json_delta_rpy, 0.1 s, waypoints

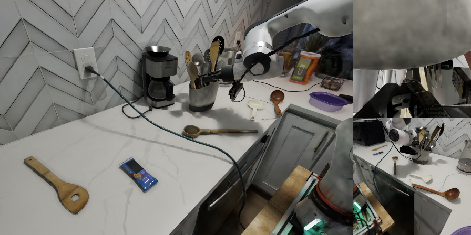R 631 7 175, 86 36 -37, -36 93 5, 40. Camera 77 617 468, 64 -55 -54, -62 -78 6

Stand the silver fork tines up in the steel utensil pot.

{"arm": {"position": {"x": 1.2, "y": -0.5, "z": 0.8}, "rotation": {"roll": 0.0, "pitch": 0.0, "yaw": -0.3}, "grip": 0.49}}
